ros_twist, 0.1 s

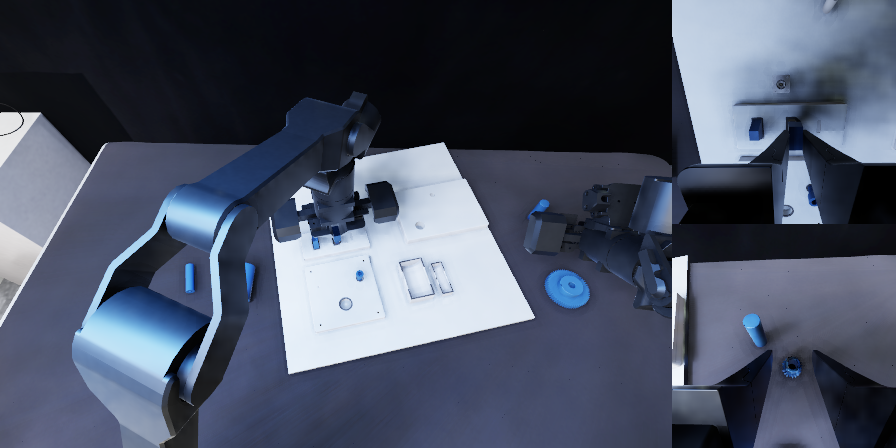R 432 -284 41, 74 -6 -67, -8 -100 0, 36. L 407 105 43, 8 2 -100, 25 -97 0, 9. Camera 118 70 538, 52 6 -85, 5 -100 -4

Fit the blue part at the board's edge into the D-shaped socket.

right_twist: {linear: {x: -0.003, y: 0.000, z: -0.008}, angular: {x: 0.00, y: 0.00, z: 0.00}}
right_gripper: {position: 0.036}
left_twist: {linear: {x: 0.004, y: -0.004, z: -0.002}, angular: {x: 0.00, y: 0.00, z: 0.00}}
left_gripper: {position: 0.002}
